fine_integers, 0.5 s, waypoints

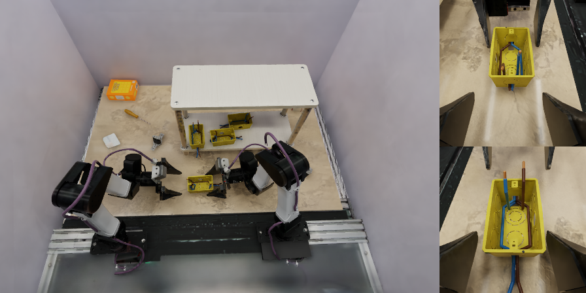R 204 -32 36, -4 98 -19, 100 4 -3, 86. L 209 89 53, 2 -98 -19, -100 -2 3, 86. Camera -166 -26 983, 50 -6 -87, -7 -100 3
20443,-3203,3569,-13292,-13433,-10602,8600,20937,8872,5271,13759,-13141,11061,8554

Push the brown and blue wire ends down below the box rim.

20919,-3053,3880,-13400,-13390,-10957,8600,20630,8851,5273,13608,-13195,11003,8578
